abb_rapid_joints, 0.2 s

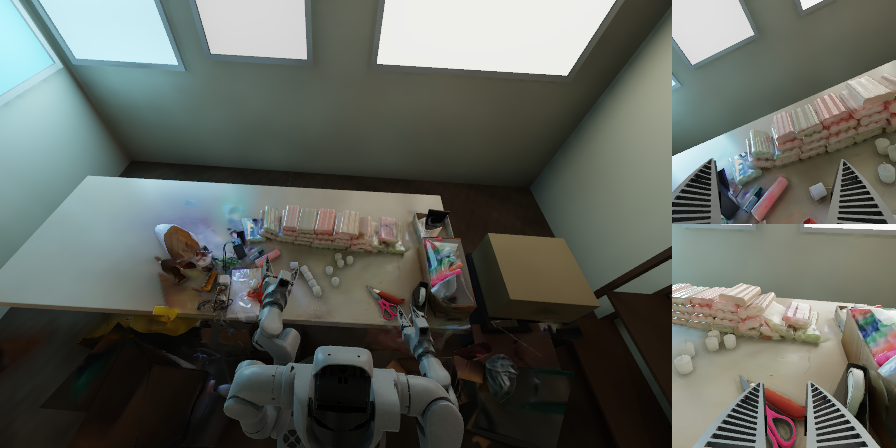R joints -116 -2 23 -163 13 -33 15, 364 -269 197, 89 12 -44, 15 -99 4, 41. L joints 67 0 25 -167 100 70 -70, 456 250 339, 92 9 -38, -8 -91 -41, 119. Camera -114 29 1327, 63 1 -78, 6 -100 3
T_ROB_R: MoveAbsJ [-115.7,-2.1,22.7,-162.8,12.5,-33.5,15.5], vmax, fine, tool0;
T_ROB_R: g_MoveTo 41.4;
T_ROB_L: MoveAbsJ [67.3,0.3,24.8,-167.0,100.0,70.3,-69.6], vmax, fine, tool0;
T_ROB_L: g_MoveTo 119.2;

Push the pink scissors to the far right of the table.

T_ROB_R: MoveAbsJ [-109.5,-8.1,26.8,-159.3,14.5,-39.8,20.1], vmax, fine, tool0;
T_ROB_R: g_MoveTo 30.1;
T_ROB_L: g_MoveTo 119.0;
